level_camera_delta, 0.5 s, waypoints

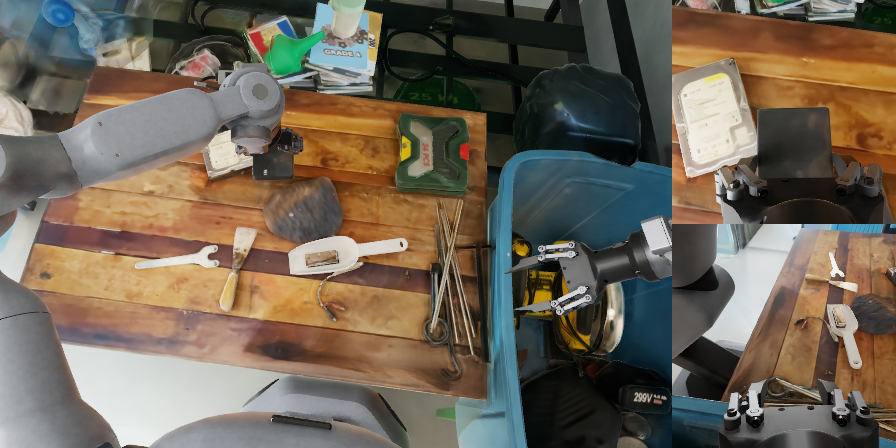R 281 739 160, -70 71 -9, -13 0 99, 58. L -128 870 470, -1 97 25, 100 0 4, 82. Camera 946, 0 94 34, 100 0 0

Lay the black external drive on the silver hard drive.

R500500500500500500501 L391506551501467500459
